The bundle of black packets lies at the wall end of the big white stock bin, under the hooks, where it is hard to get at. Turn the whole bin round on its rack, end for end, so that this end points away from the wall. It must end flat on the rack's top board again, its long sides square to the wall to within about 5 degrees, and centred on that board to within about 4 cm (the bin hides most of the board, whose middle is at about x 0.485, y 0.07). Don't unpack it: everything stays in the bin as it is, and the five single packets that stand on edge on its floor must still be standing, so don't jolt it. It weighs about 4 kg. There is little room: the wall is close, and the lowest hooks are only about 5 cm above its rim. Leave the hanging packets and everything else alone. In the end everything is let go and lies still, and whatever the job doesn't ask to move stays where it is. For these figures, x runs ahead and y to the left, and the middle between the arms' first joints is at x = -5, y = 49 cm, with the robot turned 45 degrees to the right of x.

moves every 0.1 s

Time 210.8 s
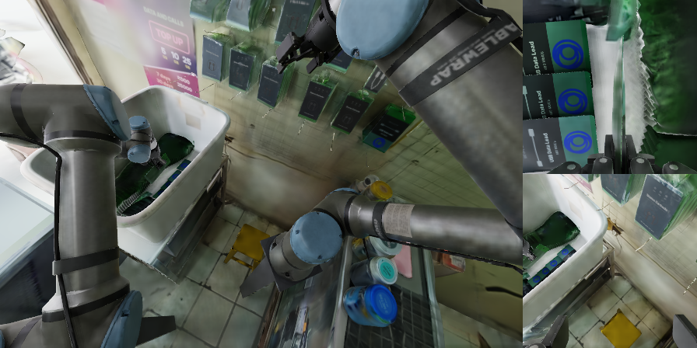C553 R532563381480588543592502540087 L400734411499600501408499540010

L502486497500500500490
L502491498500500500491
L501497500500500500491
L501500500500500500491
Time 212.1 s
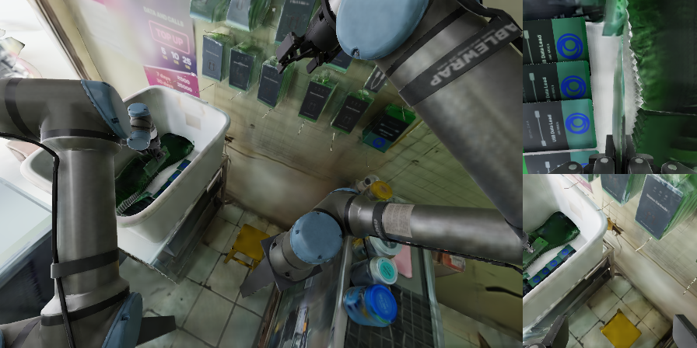C553 R532563381480588543592502540087 L400724417498600497408499540009

L502498512498500501491
L502500513498500501491
L502500515497500501491
L502500514
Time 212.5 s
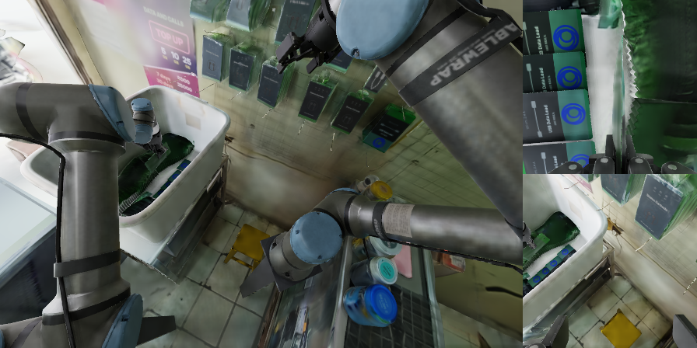C553 R532563381480588543592502540087 L401722423497600495408499540009

L502500513498500500491
L502501513498500500491
L502503514497500501491
L502504515497500501491
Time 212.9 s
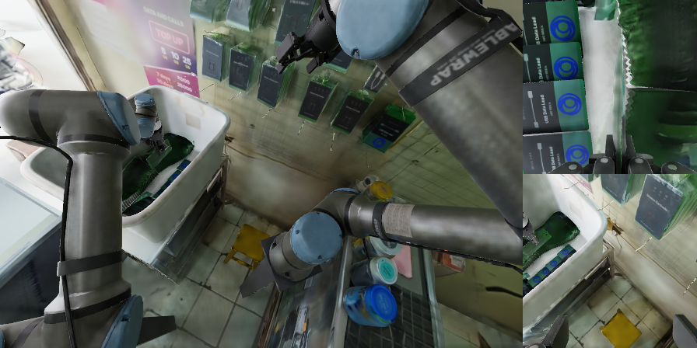C553 R532563381480588543592502540087 L401722428496600492408500540009

L502504514
L502504513498501500491
L502504508
L502505507498500501491
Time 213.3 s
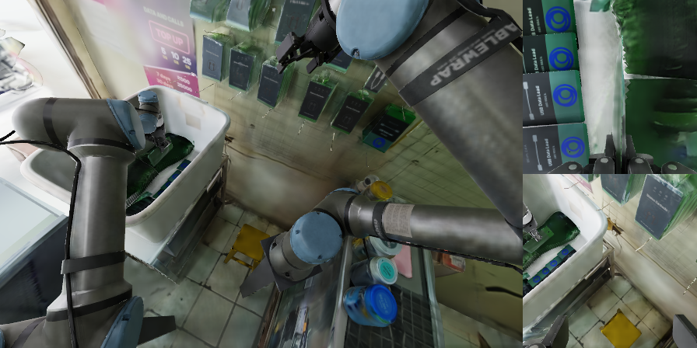C553 R532563381480588543592502540087 L401722433496599490409500541009

L502506506
L502507508
L502506507498500500491
L501506506
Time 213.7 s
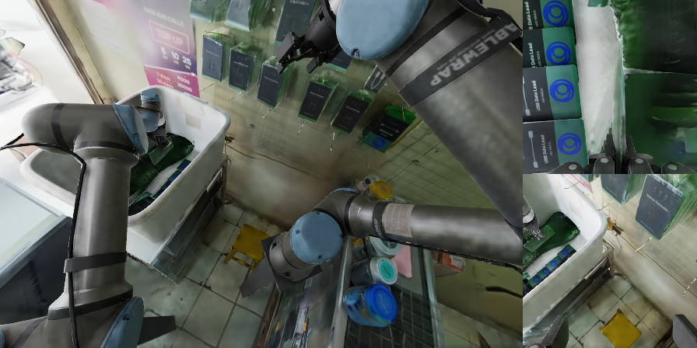C553 R532563381480588543592502540087 L401723436495599489408500540009

L501506506
L502506505
L502505505499501500491
L502505504
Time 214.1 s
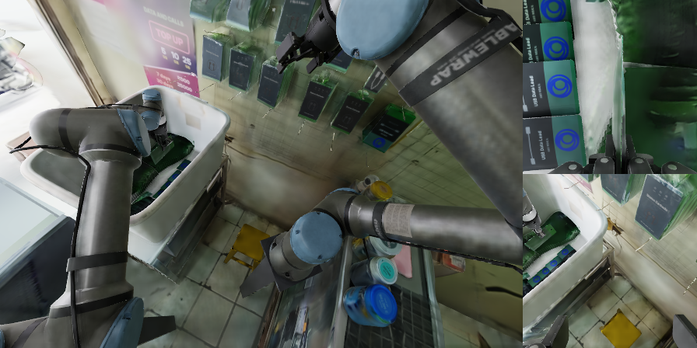C553 R532563381480588543592502540087 L401724438495599488408500540009

L501505503498500500491
L502505502
L502505501
L502506500
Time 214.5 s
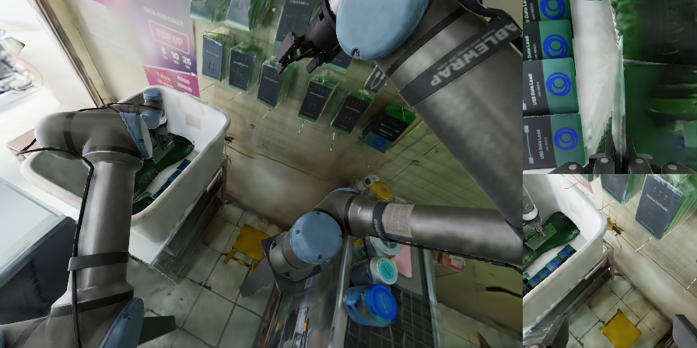C553 R532563381480588543592502540087 L401725439495599487408500540009

L501506500
L501506500
L501505500
L501505500499501501491
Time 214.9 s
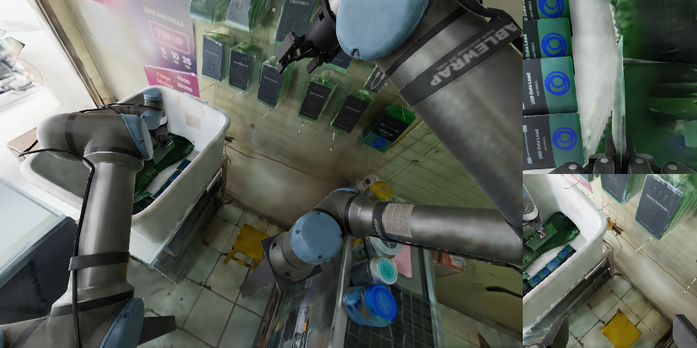C553 R532563381480588543592502540087 L401726440495599487408500540009

L502505500
L502506500
L502506500
L501506500
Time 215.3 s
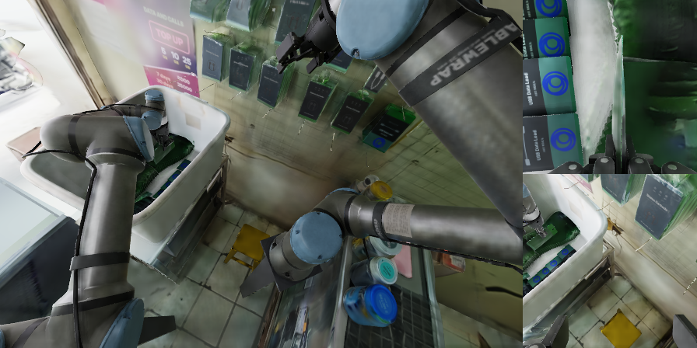C553 R532563381480588543592502540087 L401726440494599487409500541009

L501505500
L502506500499500500491
L502506500
L502505500
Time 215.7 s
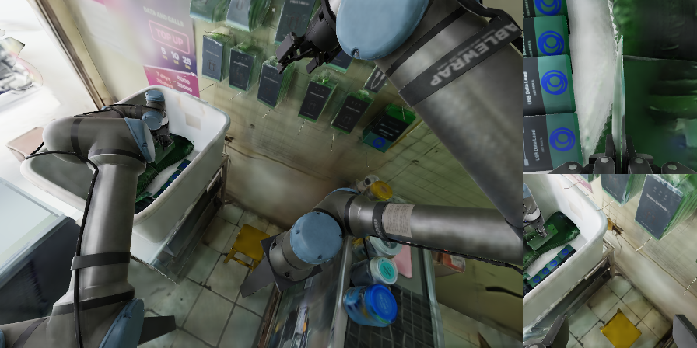C553 R532563381480588543592502540087 L401727441493599486409500541009

L501503499
L501503499
L501503498
L501503498
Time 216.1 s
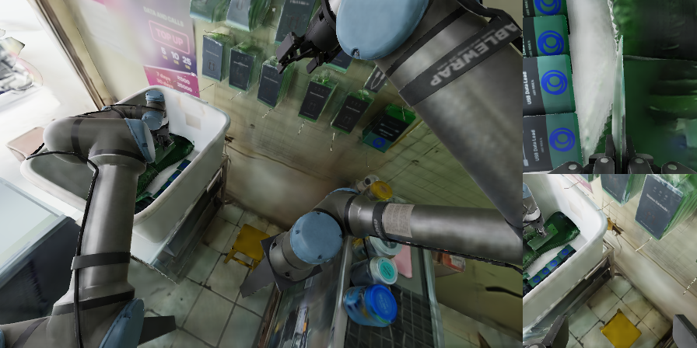C553 R532563381480588543592502540087 L401728440494599486409500541009

L501502499
hold
L501502500
L500502500
L500502500
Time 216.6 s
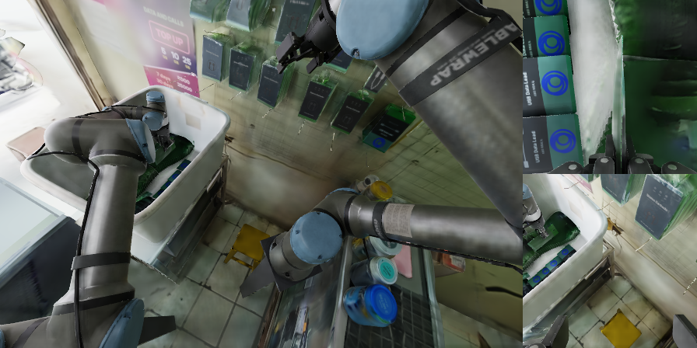C553 R532563381480588543592502540087 L402729440494599486409500541009

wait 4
L500501500
L500502500
hold
hold
hold
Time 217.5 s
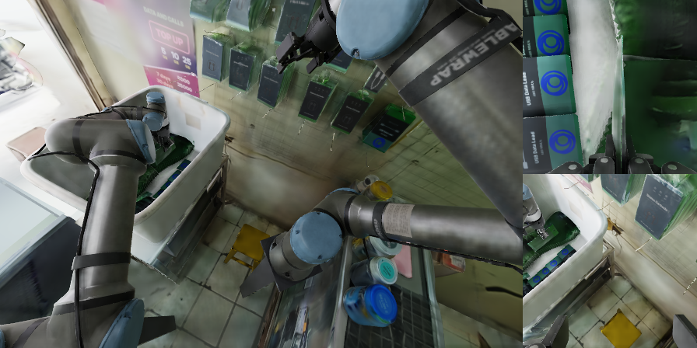C553 R532563381480588543592502540087 L402729440494599486409500541009

hold
hold
L500501500
L500502500
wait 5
L500501500
L500502500
hold
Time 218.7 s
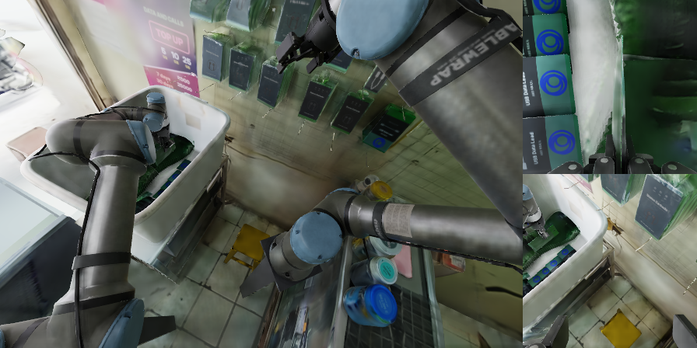C553 R532563381480588543592502540087 L402730440494599486409500541009

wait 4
L500501500
L500502500
L500502500
hold
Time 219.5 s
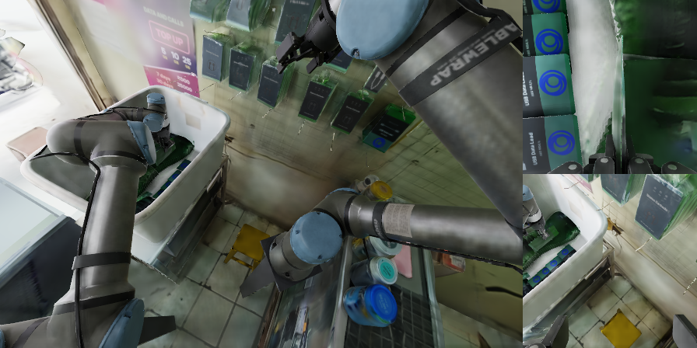C553 R532563381480588543592502540087 L402731440494599486409500541009

hold
hold
hold
L500501500
L500502500
L500502500
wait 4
L500501500
L500502500
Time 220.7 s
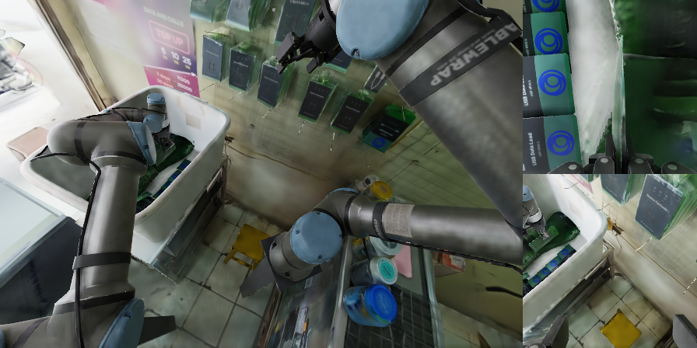C553 R532563381480588543592502540087 L402731440494599486409500541009

L500502500
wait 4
L500501500
L500502500
L500502500
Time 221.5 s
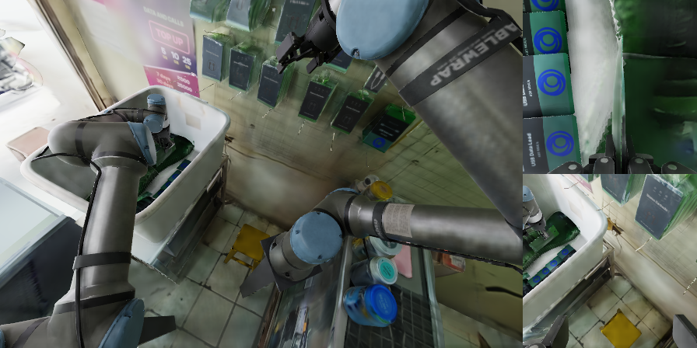C553 R532563381480588543592502540087 L402732440494599486409500541009

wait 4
L500501500
L500502500
L500502500
hold
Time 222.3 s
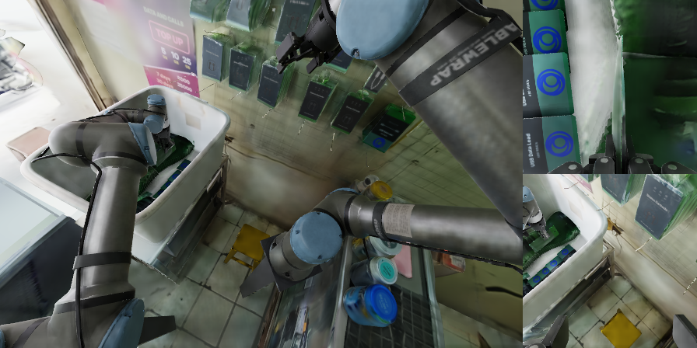C553 R532563381480588543592502540087 L402733440494599486409500541009

hold
hold
hold
L500501499
L500502499
L500502499
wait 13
L500502499
L500502499
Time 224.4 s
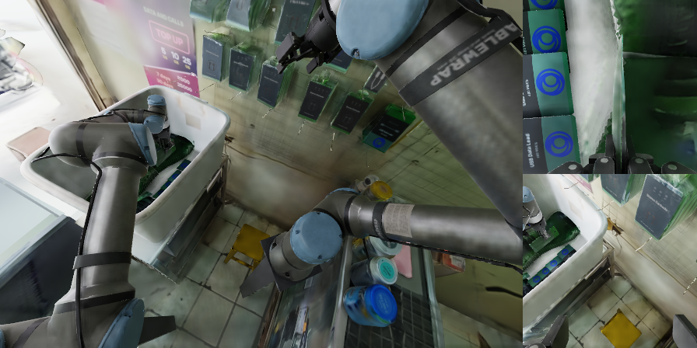C553 R532563381480588543592502540087 L402733440494599486409500541009

L500502499
hold
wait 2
L500501500499500500514
L500500500499500500507
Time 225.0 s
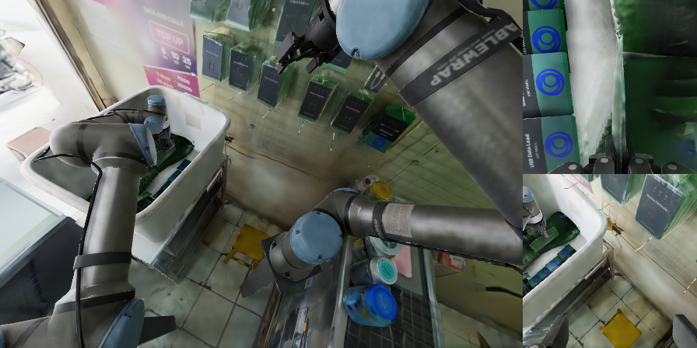C553 R532563381480588543592502540087 L402733440494599486409500541014

L500500499499500500507
hold
L500497501
L500496502
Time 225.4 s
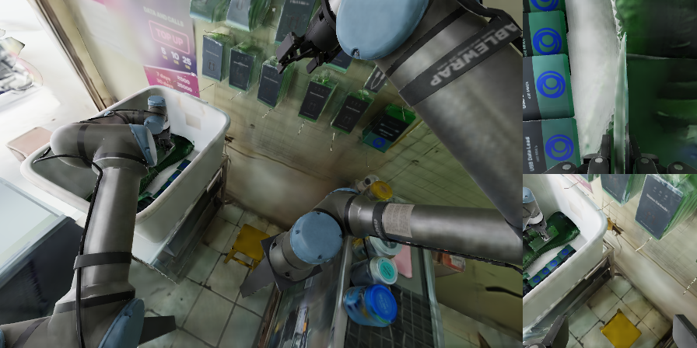C553 R532563381480588543592502540087 L402734440494599485409500541016

L500497502
L500498501
hold
hold
